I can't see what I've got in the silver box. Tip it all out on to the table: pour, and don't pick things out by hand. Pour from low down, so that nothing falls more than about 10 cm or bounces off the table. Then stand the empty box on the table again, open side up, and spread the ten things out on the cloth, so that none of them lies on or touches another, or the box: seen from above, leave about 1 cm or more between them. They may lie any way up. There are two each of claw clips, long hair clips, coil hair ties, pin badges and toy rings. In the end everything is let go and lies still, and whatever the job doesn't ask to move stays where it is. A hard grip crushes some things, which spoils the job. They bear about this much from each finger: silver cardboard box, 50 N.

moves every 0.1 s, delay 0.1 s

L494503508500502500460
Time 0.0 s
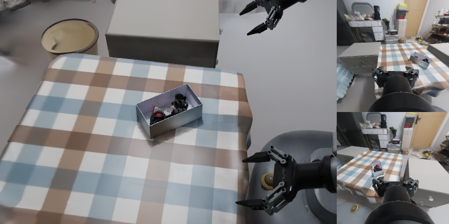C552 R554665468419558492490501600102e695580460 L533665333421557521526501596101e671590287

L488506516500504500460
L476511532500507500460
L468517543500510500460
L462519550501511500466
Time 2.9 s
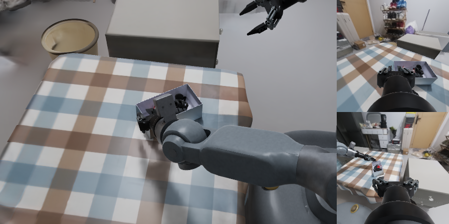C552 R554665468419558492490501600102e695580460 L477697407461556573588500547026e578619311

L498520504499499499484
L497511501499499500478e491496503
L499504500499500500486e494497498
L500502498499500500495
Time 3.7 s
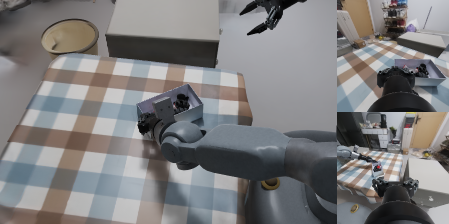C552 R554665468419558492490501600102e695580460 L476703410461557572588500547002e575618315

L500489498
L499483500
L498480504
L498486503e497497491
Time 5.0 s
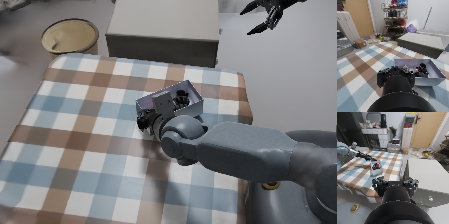C552 R554665468419558492490501600102e695580460 L476697409461558572588500548002e575617310

hold
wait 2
L499495494496504501498
L497489488491507502498
L491479476482514504498
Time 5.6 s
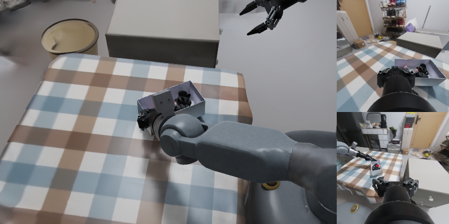C552 R554665468419558492490501600102e695580460 L477696408463560571589502545002e573616308

L491472470476520505498
L488472469473524507498
L492479471472527506498
L496489475474529505498
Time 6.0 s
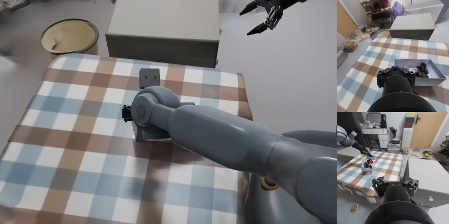C552 R554665468419558492490501600102e695580460 L473687396478581555597520511002e559604301

L496495477476529505498
L501499482482532508498
L505496491488535510498
L511496491491537511498
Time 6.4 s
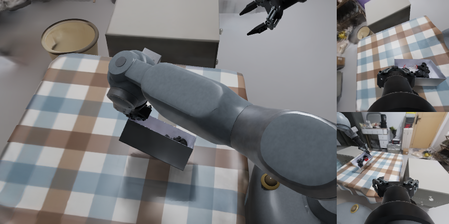C552 R554665468419558492490501600102e695580460 L473683390489592537587527459002e545591302

L513494493494538512498
L519497492495539512498
L523499491496539513498
L528501487496539512498
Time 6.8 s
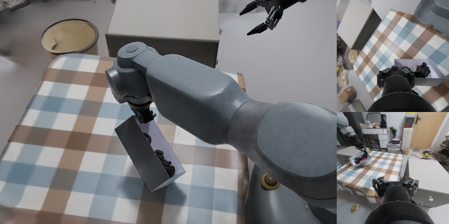C552 R554665468419558492490501600102e695580460 L480681388492594534545534417002e542584297

L532503484496539512498
L534506479497539512498
L537509475497539511498
L538511468497539511498
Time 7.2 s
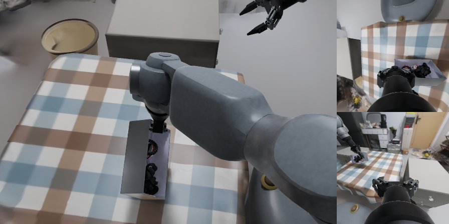C552 R554665468419558492490501600102e695580460 L494683381495594534484532407002e544579286

L538512466497539511498
L537514460497538511498e504470472
L536514458499537511498e501465475
L529513460502531510498
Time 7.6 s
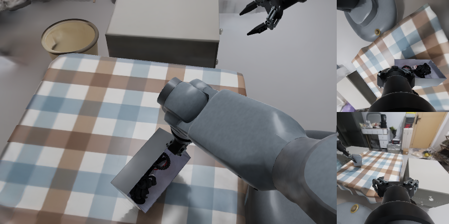C552 R554665468419558492490501600102e695580460 L508689366498594533431522431002e547571275

L526512466505525508498
L516509476510519508498
L510507481513514507498
L508510481514512507498
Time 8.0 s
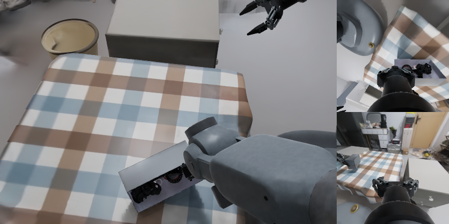C552 R554665468419558492490501600102e695580460 L517692355499590544409517463002e552564266

L508514480514511507498
L507516479514510508498
L505516479514510509498
L504514486512508508498
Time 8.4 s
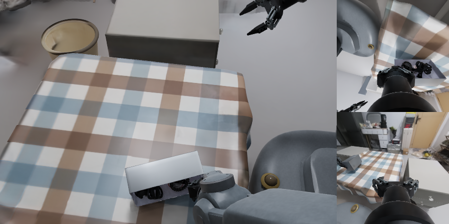C552 R554665468419558492490501600102e695580460 L521696350498577564402512483002e557566262

L502512494511506507498
L500505515511504505498
L498501528509502503498
L496495540509501502498
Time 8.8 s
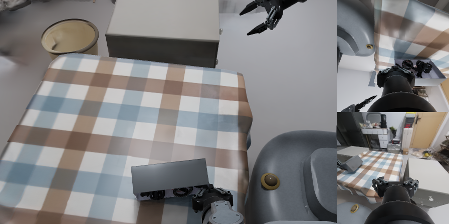C552 R554665468419558492490501600102e695580460 L523700352498565576401506492002e558573264

L496495543509500501498
L497495542509500501498e501522514
L497496542509500501498e503523514
L497495542509500500498
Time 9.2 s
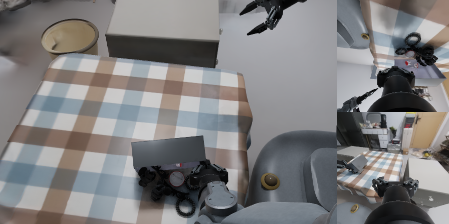C552 R554665468419558492490501600102e695580460 L522698370498555584400506494002e556581271

L497495542508500500498
L497496542508499501498
L498497542508499501498e506525521
L498497541509500501498e508527522
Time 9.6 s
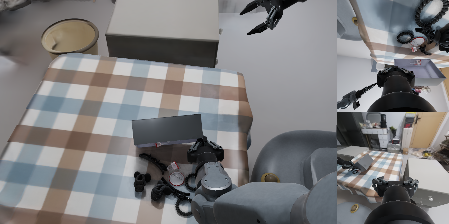C552 R554665468419558492490501600102e695580460 L521696388498544590400507494002e556589279

L496496539509500500498
L496496531508499500498
L497496524507499501498
L499499512505500501498e511516510
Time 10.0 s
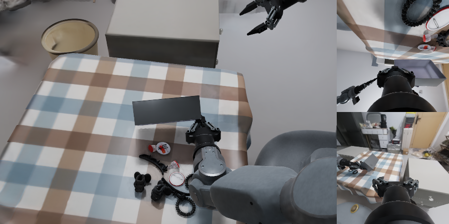C552 R554665468419558492490501600102e695580460 L521693404498532595400507495002e558598289

L498499506503500500498e513514505
L496501500
L498500500
hold
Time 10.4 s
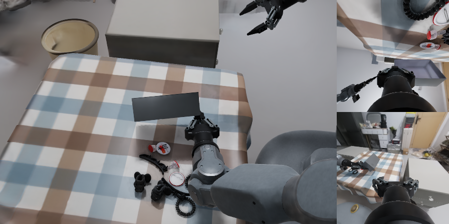C552 R554665468419558492490501600102e695580460 L520693406497529596400507495002e561602291

hold
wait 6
L498490504500497495498
L496480510500495489498
L493460522500491479498
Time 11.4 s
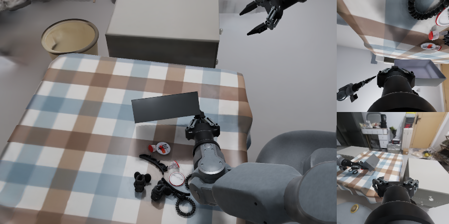C552 R554665468419558492490501600102e695580460 L520691407496530595401513492002e561601289

L488444531500488472498
L486437536501486468498
L485440537502484465498e499496495
L481450535502483463498e501504504
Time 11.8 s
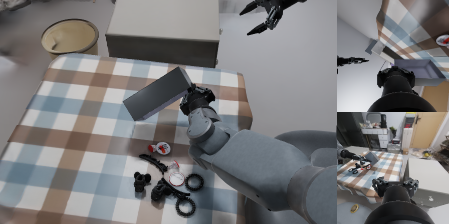C552 R554665468419558492490501600102e695580460 L513672418490535593420553472002e559596284

L477458533502482463498
L475467531503481463498
L475472528504480462498
L475482522504479462498
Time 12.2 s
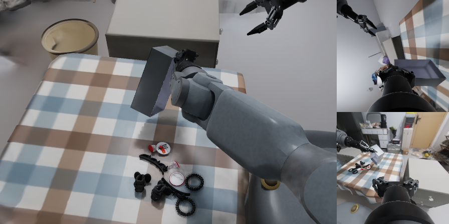C552 R554665468419558492490501600102e695580460 L503657430484540590472586457002e559599289

L474486519504479464498
L477498515504478464498
L479505512505477464498
L485518508506477463498
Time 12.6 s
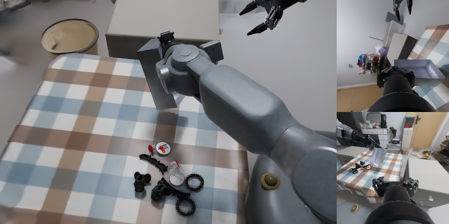C552 R554665468419558492490501600102e695580460 L492654437479545587535586464002e560605300

L488526506506476464498
L494539504506475464498
L500545503507475465498
L506553497507474465498
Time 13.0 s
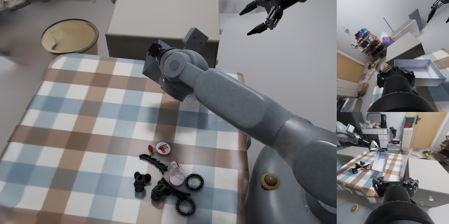C552 R554665468419558492490501600102e695580460 L488666440473550582583555493002e567613311

L509556493507473465498
L511556490507476470498
L510553489506479475498e517508514
L506544491503487485498e503502509
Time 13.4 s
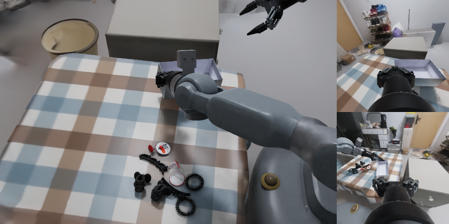C552 R554665468419558492490501600102e695580460 L492688437469555577595510530002e578620320

L503534495501496494498
L501521500
L499514501
L499507502
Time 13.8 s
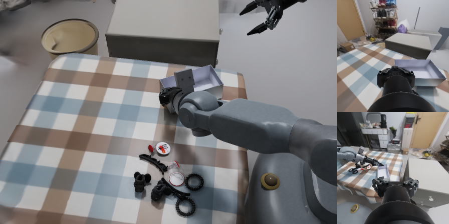C552 R554665468419558492490501600102e695580460 L493701434469557576593500538002e578620323

L499503502e491496498
L499501502500500500520e490495495
L499502499499500501520
L499501499499500501516
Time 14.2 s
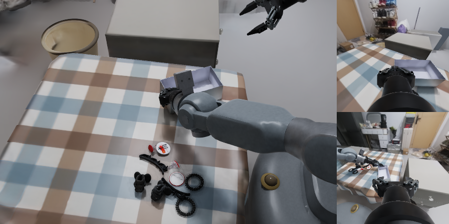C552 R554665468419558492490501600102e695580460 L493702435469557576593500538010e576619323

L499500500500500500505
hold
hold
hold
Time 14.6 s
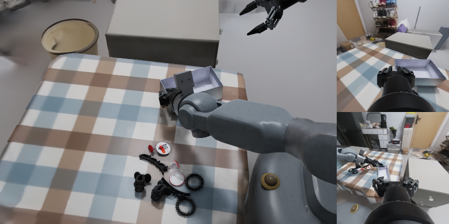C552 R554665468419558492490501600102e695580460 L493703435469557576593500538021e576619322

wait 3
L501493497
L503486494
L505473489
L506463486500499499500
L503465480497491494535e511500469
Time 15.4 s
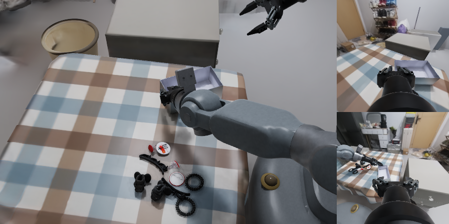C552 R554665468419558492490501600102e695580460 L494696431469558575592500538021e578619317

L502472476494483489535e513502479
L503482473490477484524
L500487470489472480507
L498487471489470479500
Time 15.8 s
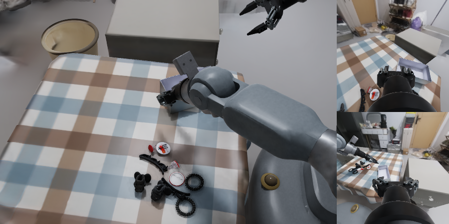C552 R554665468419558492490501600102e695580460 L495688420464572559577488562054e581619309

L499497454483467475500e426456479
L505509441478461468500e438464498
L509516432475457463500e454475518
L510529425474454460500e464483533
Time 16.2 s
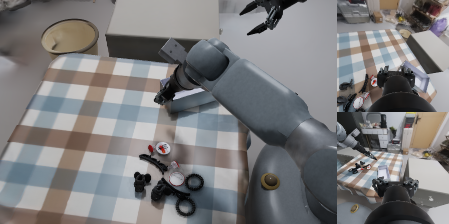C552 R554665468419558492490501600102e695580460 L491685411464585539548481586054e566612307

L512537426475454459500e469485544
L509533441481464468500e474486539
L502524460488476480500e481487526
L501514480494490492500
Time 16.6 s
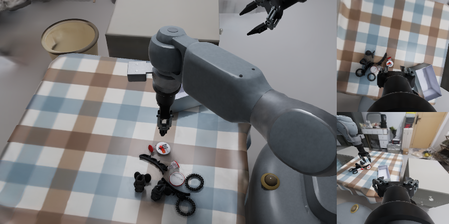C552 R554665468419558492490501600102e695580460 L493696389496600503494496600054e556606319

L500505494498498498500
hold
hold
hold
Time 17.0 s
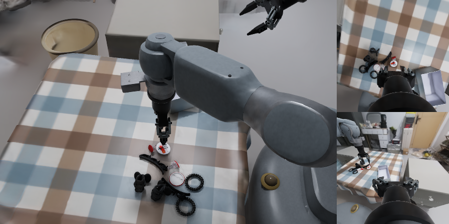C552 R554665468419558492490501600102e695580460 L493699385500600500488500599054e554605321

hold
L500509500
L500518498
L502525496
L502529496e492493504
L503526498e490491503
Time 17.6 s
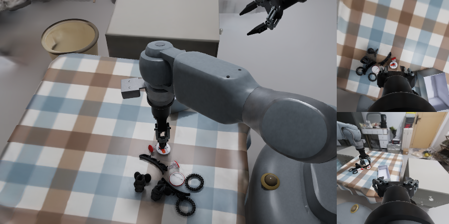C552 R554665468419558492490501600102e695580460 L493706386500600501488499599054e554605323

L499519494
L500509498
L500503499
hold
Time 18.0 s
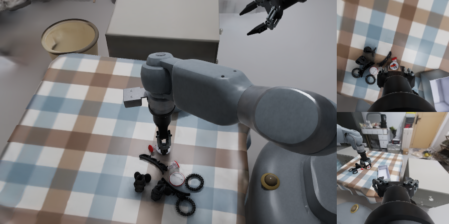C552 R554665468419558492490501600102e695580460 L494712385500600500488500599054e551603325

hold
L500502500
L500504500
L500506499
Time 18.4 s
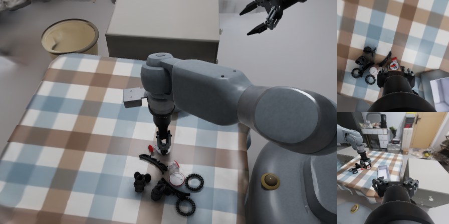C552 R554665468419558492490501600102e695580460 L493712385500600500488500599054e551603325

L500506499e493493500
L500506499e491491499
L498505496
L500506496
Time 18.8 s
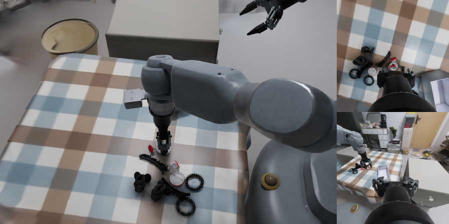C552 R554665468419558492490501600102e695580460 L493714386500600500489500599055e549601326

L500500500
hold
hold
hold
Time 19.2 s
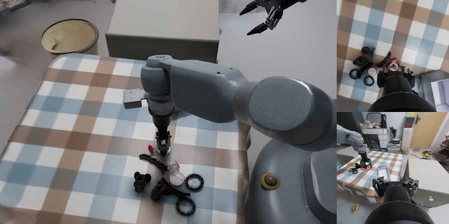C552 R554665468419558492490501600102e695580460 L493714386500600500489500599056e549600326

hold
L500500500
L500499500500500500460
L500500500500500500460e497497498
L500500500500500500460
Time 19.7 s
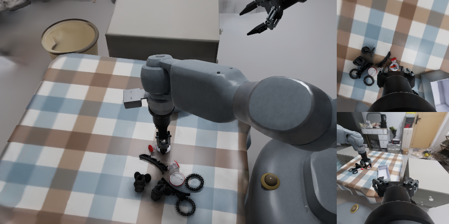C552 R554665468419558492490501600102e695580460 L493714386500600500488500599044e549600326

L499500499500501500460
L499500498500500500460
L500500499500500500460
L500493499
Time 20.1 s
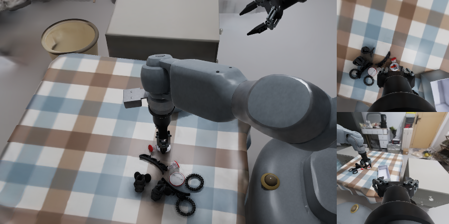C552 R554665468419558492490501600102e695580460 L493714386500600500489500599042e548600326

L500486500
L499489502
L498495503
hold
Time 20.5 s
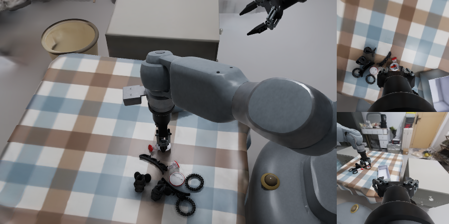C552 R554665468419558492490501600102e695580460 L493711385500600500489500599042e548599324

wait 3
L507499508500506500490
L515499515500512500490
L522503522501517500490
L525507525501519500490e495495507
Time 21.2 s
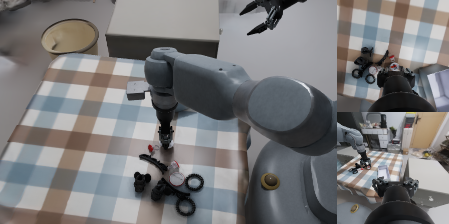C552 R554665468419558492490501600102e695580460 L496711389500600500500500600042e548599324

L518509515500512500490e493493507
L506506505499505501490
L500503500500501501514
L500502500500500500514
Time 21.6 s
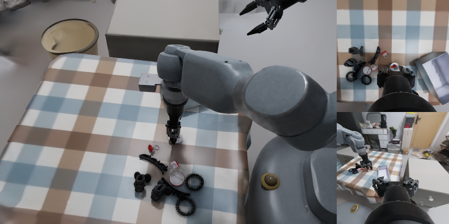C552 R554665468419558492490501600102e695580460 L502713394500600500514500599042e546597326

L501501500500500500512e494494502
Le494494502
hold
hold
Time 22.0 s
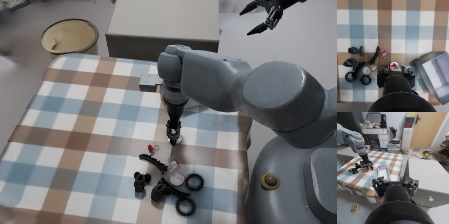C552 R554665468419558492490501600102e695580460 L502713395499600500514500599055e545596326

L501501499
hold
hold
L500493500
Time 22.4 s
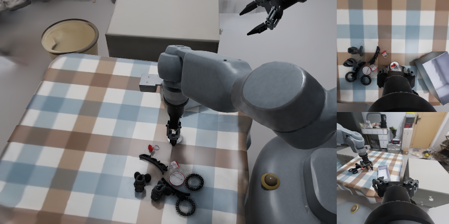C552 R554665468419558492490501600102e695580460 L502714394500600500514500599055e545596326

L499485500
L497471500500501501500
L497460499501502501500e486482478
L490466487503510505476e486477463
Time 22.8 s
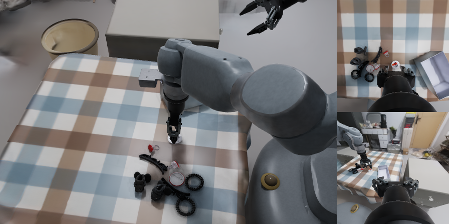C552 R554665468419558492490501600102e695580460 L502706393500600500514500599055e543594320

L485478472504518510476
L484493456504524512484
L481498453505527514500
L487500462504520510500e497470459
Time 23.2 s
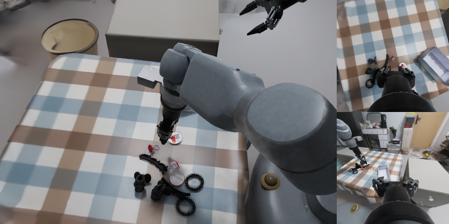C552 R554665468419558492490501600102e695580460 L494698380485598508541499591032e540585302

L494501474502514506500e493472477
L496498491501508504500
L501501496
L501500502
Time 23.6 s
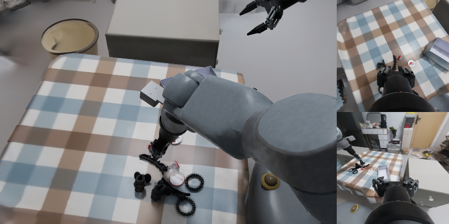C552 R554665468419558492490501600102e695580460 L491698370479597514556500583032e540576292

L500500502
L500500502
L500500502
hold
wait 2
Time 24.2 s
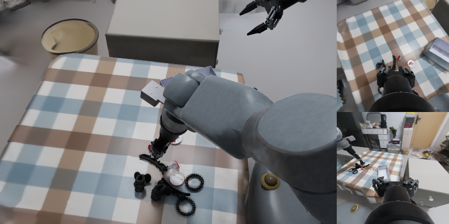C552 R554665468419558492490501600102e695580460 L491698371479597514556500583032e539577292

hold
L498508502
L496517504
L495526503
L494530501e494506524
L494526500e493503522
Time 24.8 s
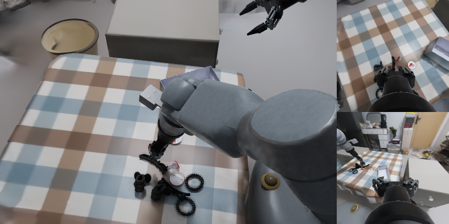C552 R554665468419558492490501600102e695580460 L489706373479596515556499583032e539580297

L493520498
L495513499
L499510498
L500505499500500500467
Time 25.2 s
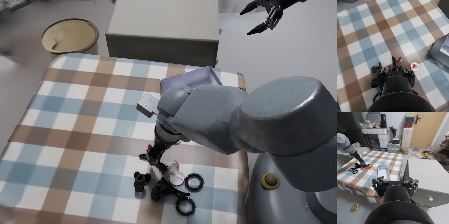C552 R554665468419558492490501600102e695580460 L487713374478597515556500583032e538581303

L500502499500500500467e497496504
L501502499500500499479e497496503
L502502498499500499484
L502501498499499500484
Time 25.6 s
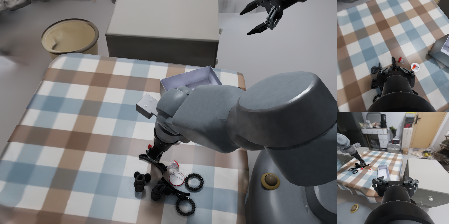C552 R554665468419558492490501600102e695580460 L487713374478596515556500583016e537580304

L502501498499499500484
L502497499
L502491499
L500492499
